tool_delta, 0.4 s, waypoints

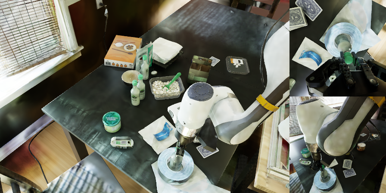R 134 793 455, -6 100 4, -28 2 -96, 26. Camera 955, 0 73 68, 100 0 0

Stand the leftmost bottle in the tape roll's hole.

R500501506498501500480
